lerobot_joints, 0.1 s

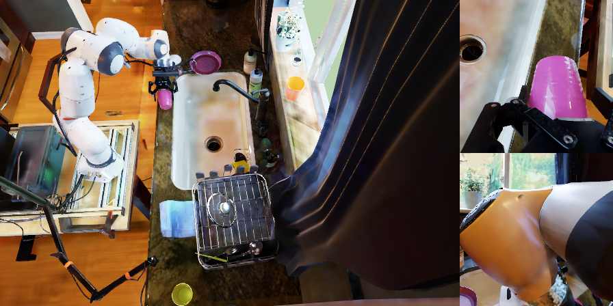R joints 49 24 13 -118 -21 104 -32, 256 342 34, -2 -62 -79, -95 -22 21, 88. Camera 572 -623 1303, 2 45 -89, 100 -3 1
{"j1.pos": 49.0, "j2.pos": 24.0, "j3.pos": 13.3, "j4.pos": -118.3, "j5.pos": -21.3, "j6.pos": 104.3, "j7.pos": -32.4, "grip.pos": 100}

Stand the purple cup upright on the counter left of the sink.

{"j1.pos": 50.3, "j2.pos": 25.8, "j3.pos": 12.7, "j4.pos": -115.7, "j5.pos": -22.9, "j6.pos": 101.8, "j7.pos": -29.7, "grip.pos": 100}
